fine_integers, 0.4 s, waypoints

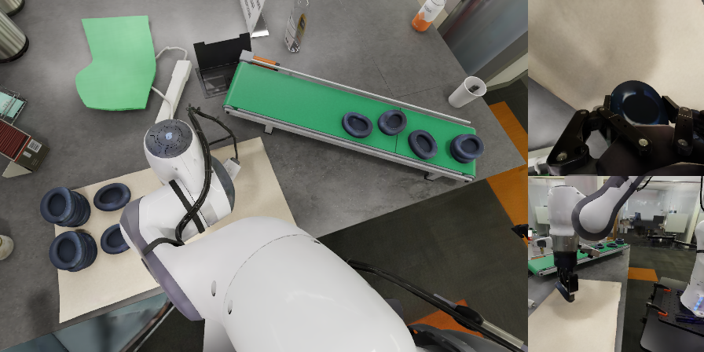R 478 334 102, 1 8 -100, -89 45 2, 77. Camera 291 202 818, 32 -9 -94, -1 -100 9
47829,33409,10246,-16188,26320,922,7716

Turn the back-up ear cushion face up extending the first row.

48613,38233,11115,-18587,21587,3360,3786
